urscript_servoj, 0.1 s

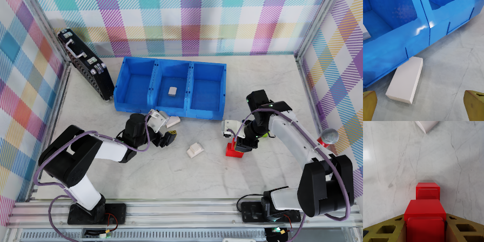R joints 13 77 55 -60 -19 -68, 224 -200 108, 5 34 -94, 99 -14 0, 31. L joints -31 96 28 39 13 9, 327 65 58, 61 -62 -49, -73 -69 -2, 83. Camera -165 -12 950, 50 1 -87, -1 -100 -2
servoj([0.2182, 1.3434, 0.9550, -1.0486, -0.3323, -1.1942]) # right
rq_move(173) # right
servoj([-0.5409, 1.6837, 0.4970, 0.6735, 0.2220, 0.1537]) # left
rq_move(34) # left

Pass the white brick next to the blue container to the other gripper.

rq_move(255) # right
servoj([-0.5394, 1.7526, 0.4936, 0.7731, 0.2091, 0.1220]) # left
rq_move(32) # left
